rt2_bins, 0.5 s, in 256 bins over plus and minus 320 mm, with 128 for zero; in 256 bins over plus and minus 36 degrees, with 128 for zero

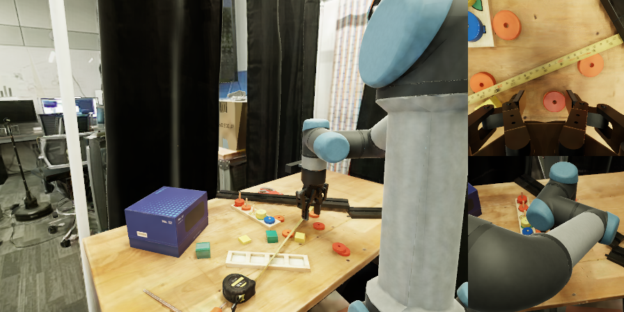R 440 -230 50, 0 0 -100, -13 -99 0, 51. Camera 52 474 444, 71 -66 -25, -69 -73 -3

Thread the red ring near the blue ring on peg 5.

0 125 126 126 128 128 130 101
